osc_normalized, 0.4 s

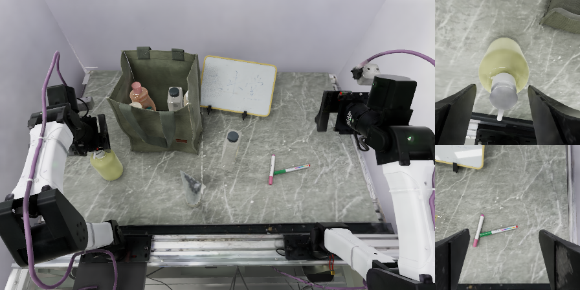R 280 -301 319, 82 2 -57, 2 -100 0, 88. L 270 378 155, 40 7 -91, 20 -98 1, 67. Camera -126 34 852, 51 -4 -86, -1 -100 4

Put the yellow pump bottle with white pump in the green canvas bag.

[0.000, 0.000, 0.000, 0.000, 0.000, 0.000, -0.93, -0.003, -0.001, -0.001, 0.000, 0.000, 0.000, -0.48]
